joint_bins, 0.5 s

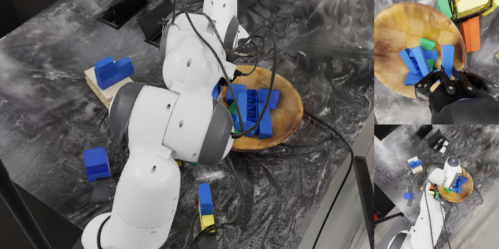R joints -22 17 32 -103 -10 118 8, 621 73 124, 0 0 -100, -6 100 0, 27. Camera -258 -250 1070, 58 27 -77, 43 -90 0

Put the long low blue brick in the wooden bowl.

128 128 128 127 128 129 128 1
